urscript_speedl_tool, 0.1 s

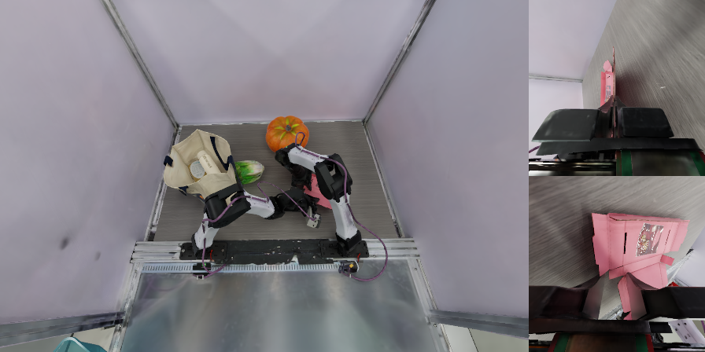R 182 925 463, 52 86 -1, 83 -50 -23, 43. L 218 885 373, 93 36 11, -24 80 -54, 2. Camera 951, -2 87 50, 100 3 0

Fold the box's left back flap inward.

speedl(in_tool([-0.002, 0.002, -0.003, 0.00, 0.02, 0.01]), a=5) # right
rq_move(130) # right
speedl(in_tool([0.000, 0.000, 0.000, 0.00, 0.00, 0.00]), a=5) # left
rq_move(255) # left
